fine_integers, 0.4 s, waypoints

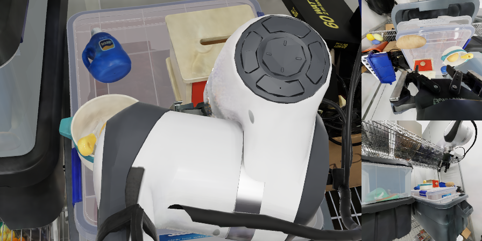R 599 -98 416, 51 1 -86, -2 100 0, 88. Camera 151 -11 1006, 61 -4 -79, -7 -100 0
59868,-9826,41585,-233,26080,102,8830

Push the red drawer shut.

58998,-9948,41432,15,26202,-56,8840
